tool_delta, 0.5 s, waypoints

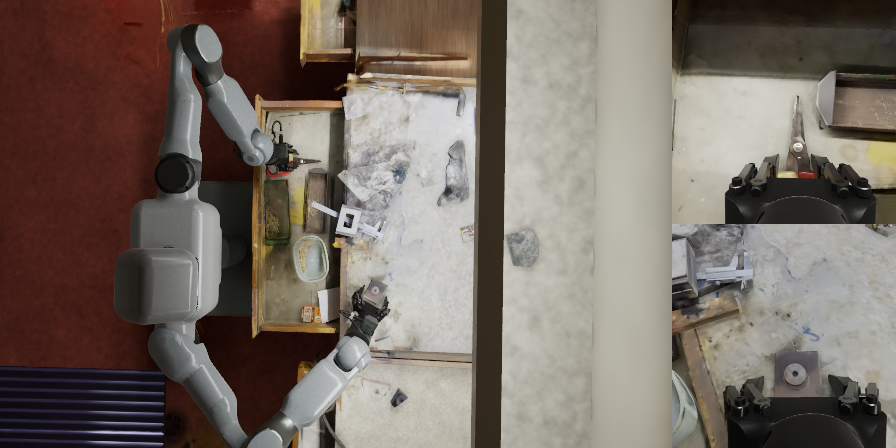R 165 1992 -193, 26 83 49, 89 0 -46, 76. L -85 2130 236, 41 91 0, 1 0 -100, 40. Camera 2004, 2 100 1, 100 -2 0

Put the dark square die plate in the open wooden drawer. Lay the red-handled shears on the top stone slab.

R500502500500500500496 L499500500500500500494
